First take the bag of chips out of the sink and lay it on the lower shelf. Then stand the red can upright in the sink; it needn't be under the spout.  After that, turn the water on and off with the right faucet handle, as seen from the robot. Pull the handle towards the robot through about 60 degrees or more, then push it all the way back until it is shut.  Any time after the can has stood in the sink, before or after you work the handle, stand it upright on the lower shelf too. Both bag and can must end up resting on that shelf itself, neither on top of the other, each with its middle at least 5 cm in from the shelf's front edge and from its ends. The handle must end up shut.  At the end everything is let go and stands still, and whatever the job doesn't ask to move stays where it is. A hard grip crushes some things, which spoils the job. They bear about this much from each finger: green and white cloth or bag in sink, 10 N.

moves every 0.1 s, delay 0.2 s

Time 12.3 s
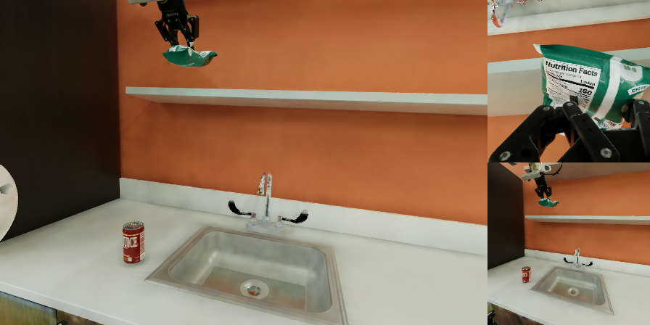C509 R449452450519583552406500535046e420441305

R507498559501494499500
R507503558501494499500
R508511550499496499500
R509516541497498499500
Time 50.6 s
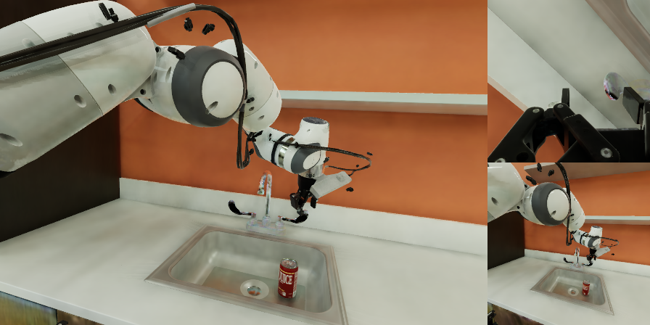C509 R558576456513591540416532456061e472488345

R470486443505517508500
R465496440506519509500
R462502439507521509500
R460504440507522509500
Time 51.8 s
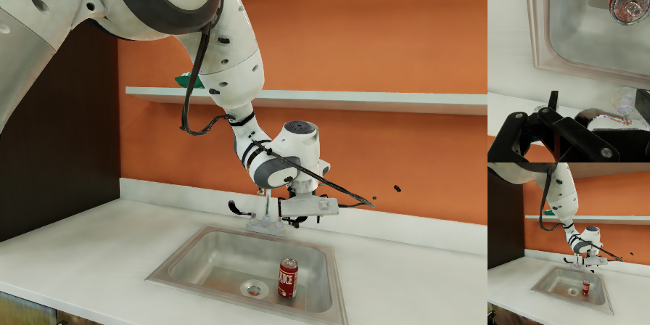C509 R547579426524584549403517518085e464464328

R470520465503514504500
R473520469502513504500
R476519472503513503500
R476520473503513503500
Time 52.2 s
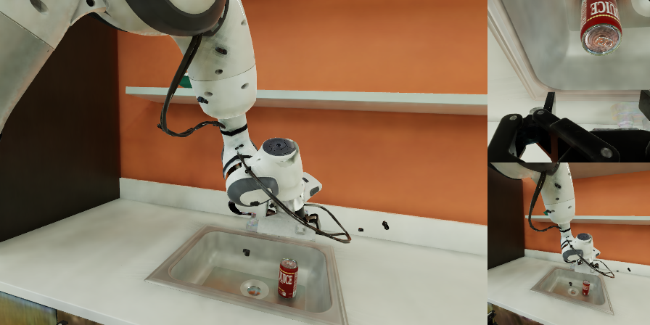C509 R540587418528582549408509538088e467465325

R479515476501510502500
R481514477501508502500
R482510479500507502500
R481508480500507502500
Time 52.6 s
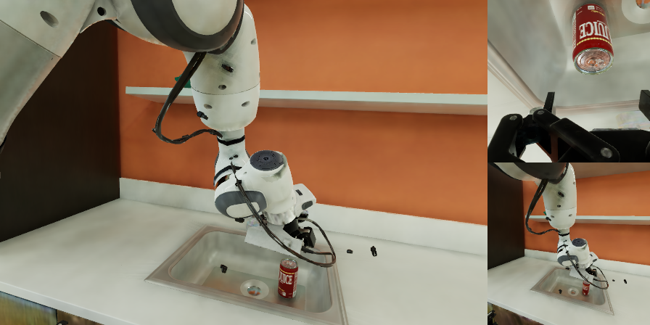C509 R536593414532581549413504549088e471467322

R482507480500506501500
R482506481500505501500
R482506480500505501500
R483506480499504501500
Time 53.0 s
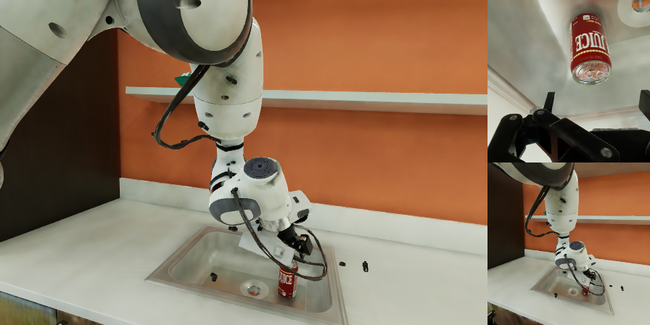C509 R535596413533581549417501555088e474470321

R484505481499504500500
R485502483
R485500484
R486498485
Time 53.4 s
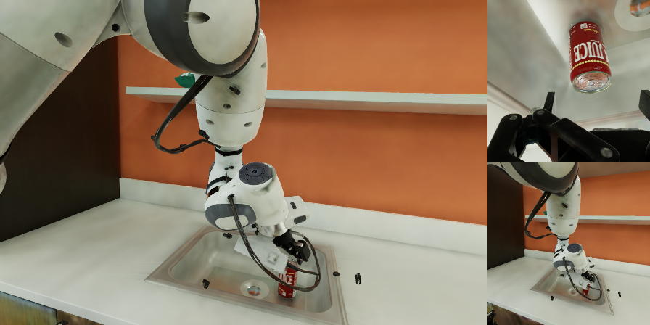C509 R534598411534580549420498560088e476472320

R487497485
R487496485
R487496485
R487498486497498500500
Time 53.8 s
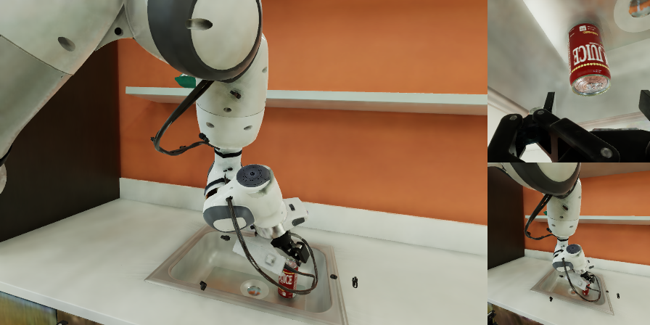C509 R533599411535580548421498561088e477473320

R489498488497498500500
R492498491497498500500
R495498494
R497499497
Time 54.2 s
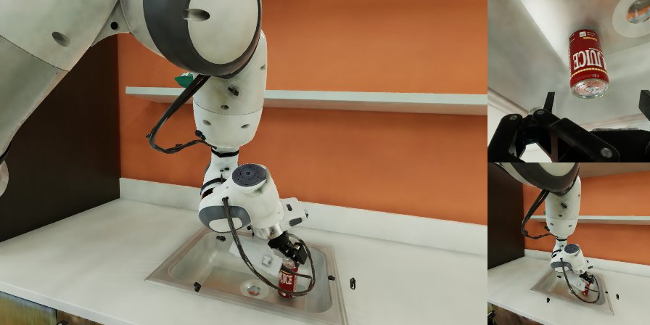C509 R531598409535580548420499561088e476471319

hold
R500502502
R500502503
R501502503
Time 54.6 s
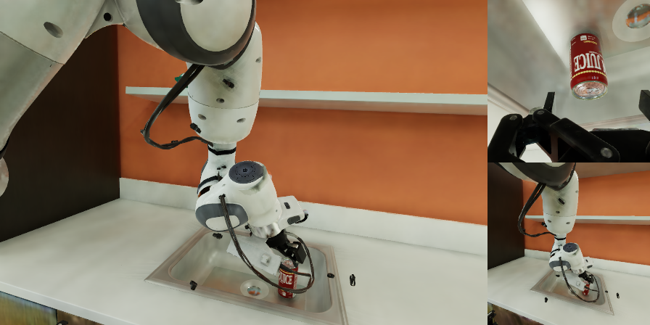C509 R530598407535581547420501560088e475470319

R502501503
R502501503
R503500503
R503500502
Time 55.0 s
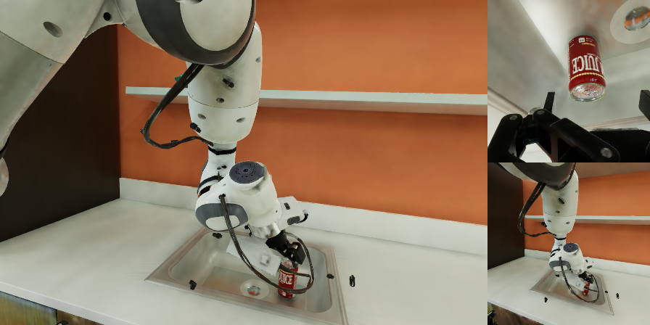C509 R529598407534581547420500559088e475469319

R503501501
R502501500
R501502500
hold
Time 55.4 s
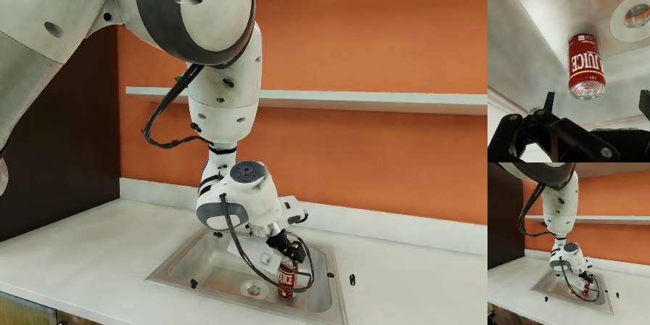C509 R530598408535581547420500560088e474469319

hold
hold
R505512508
R510523514
R515534521
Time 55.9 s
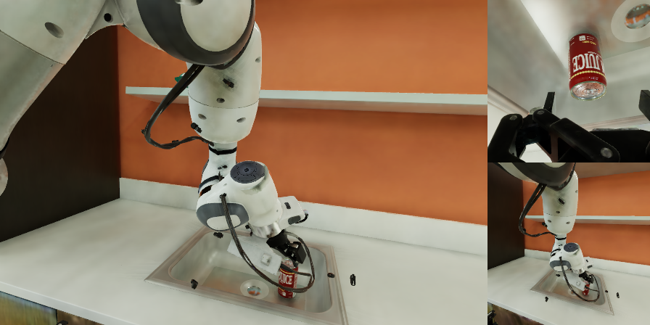C509 R530598408535581547420500560088e475470320

R518541526
R519543527
R520542527
R516533521
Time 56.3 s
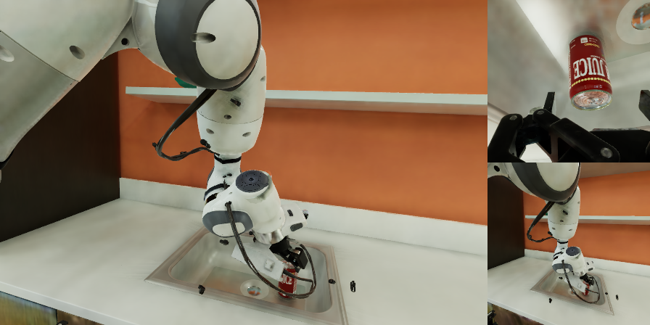C509 R533605412534582546420500560088e477476325

R513524516
R509515511
R507509507
R504506505
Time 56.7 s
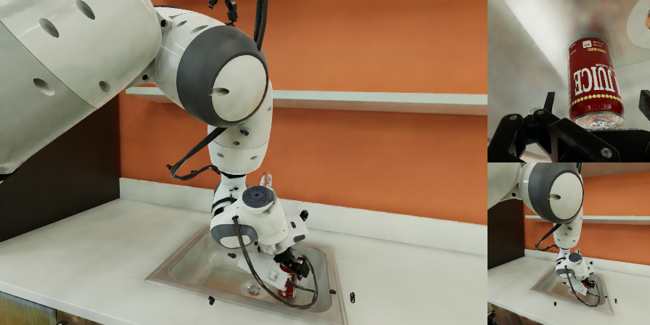C509 R537614417534582546420500560088e480485330

R503504503
R501504503
R501504502
R500505502501499499460
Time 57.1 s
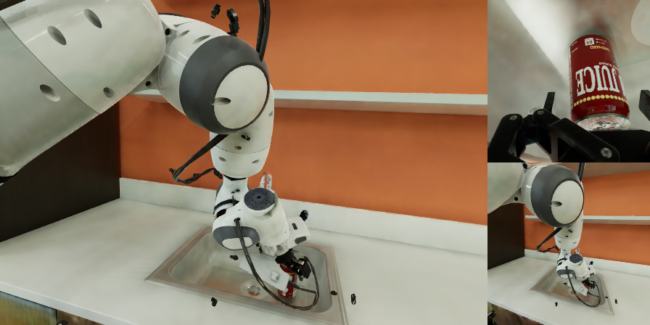C509 R538615418535582546420500561088e481486331

R500504501501499499460
R501503500501500500460e501502500
R502501499501501500460e500500500
R502499498501502500460
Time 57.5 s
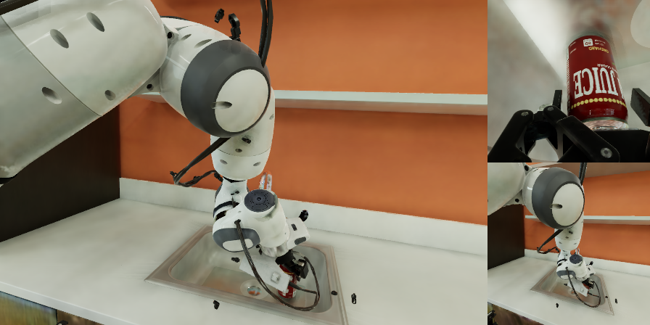C509 R538616419534581547419500559070e481487331

R499499499500501500460
R498499499500501500460
R498499499500501500460
R497499499
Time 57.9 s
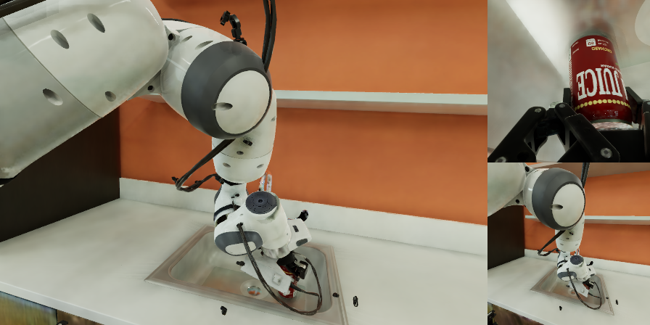C509 R539617419535581547420500559058e482488331

R497499499
R497499499
R497499499
R498482499
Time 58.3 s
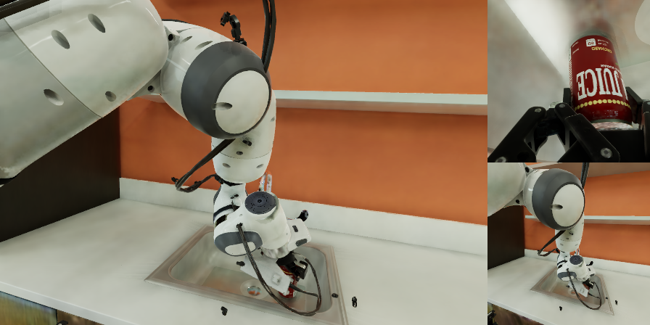C509 R539617419535581547420500560058e481488331

R498466499
R499444498
R499427498
R498422497
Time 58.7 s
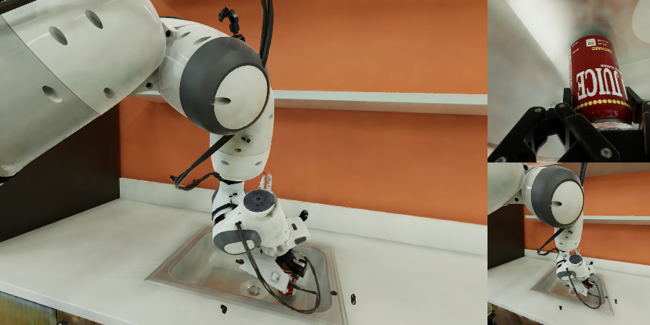C509 R538614419536581547420500560058e480485331

R497423496
R495446495
R494467494
R494486494
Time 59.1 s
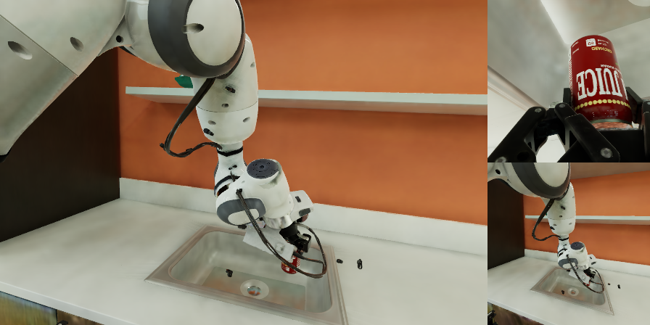C509 R540595420536580548420500560058e471472330

R496496495
R498498497
R499496499
R499494501
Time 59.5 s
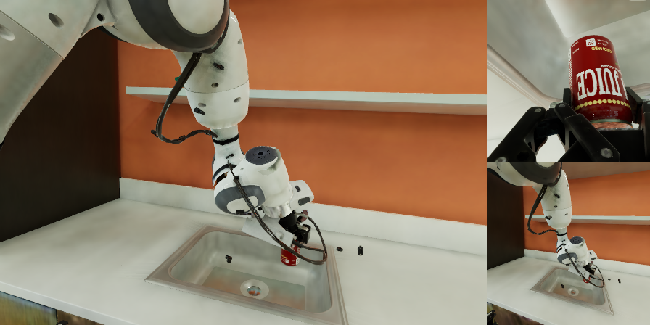C509 R538590419536581547420501560058e466467329

R500493501
R500494501
R500497501
hold
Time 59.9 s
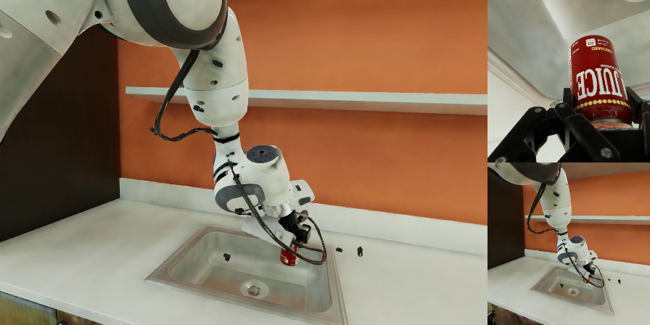C509 R538589419535581547421499561058e465466329

hold
hold
hold
hold
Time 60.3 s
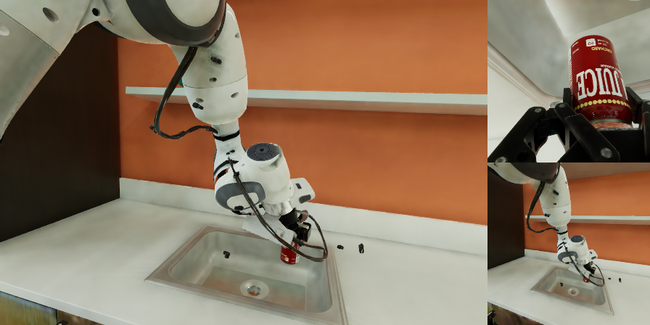C509 R538588419535581547420500560058e465465329

hold
R494484502500499500490
R488466504500498500490
R480444505500497500490
R474427504500497499490
R470418502500498500490
